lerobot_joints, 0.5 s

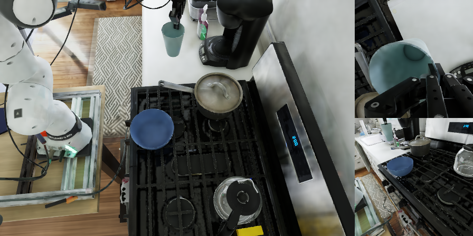R joints 7 8 31 -107 -7 108 65, 462 322 272, -7 -10 -99, 42 90 -12, 5. Camera 395 -406 905, 5 45 -89, 100 -9 0
{"j1.pos": 6.6, "j2.pos": 8.1, "j3.pos": 30.8, "j4.pos": -107.2, "j5.pos": -6.6, "j6.pos": 107.6, "j7.pos": 64.8, "grip.pos": 6}

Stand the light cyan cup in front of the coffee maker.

{"j1.pos": 13.6, "j2.pos": 24.0, "j3.pos": 30.3, "j4.pos": -95.6, "j5.pos": -15.6, "j6.pos": 108.9, "j7.pos": 74.1, "grip.pos": 0}
